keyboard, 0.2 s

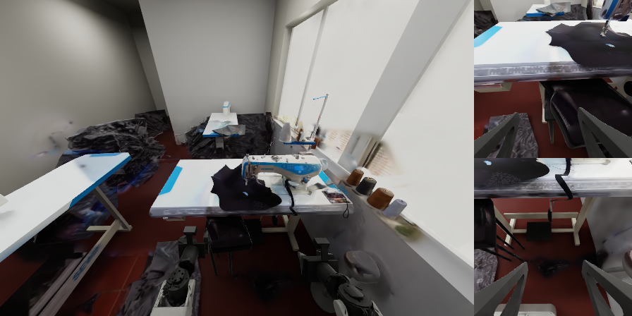R 289 621 234, -1 62 78, 100 0 2, 73. L -178 620 316, 0 38 92, 100 0 0, 73. Base. Camera 666, 0 55 84, 100 0 0

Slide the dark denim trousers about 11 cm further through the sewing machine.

R> a13 r10 w25 i1 x9 L> d11 r9 w22 k1 q1 x10
